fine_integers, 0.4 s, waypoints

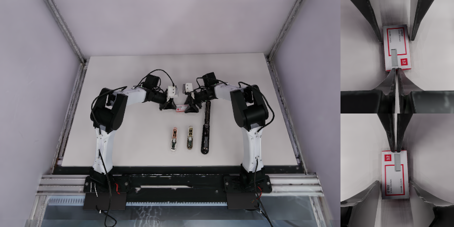R 394 -57 23, -3 86 -51, 100 3 0, 38. L 394 5 24, -2 -86 -50, -100 2 0, 0. Camera -167 -6 957, 49 3 -87, 0 -100 -3
39377,-5654,2273,-15618,-16095,-8882,3825,39406,500,2433,15673,-15989,9019,0

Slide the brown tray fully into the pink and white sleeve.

39223,-5486,2451,-15639,-16081,-8892,6036,39151,1408,3733,15726,-15945,9018,0
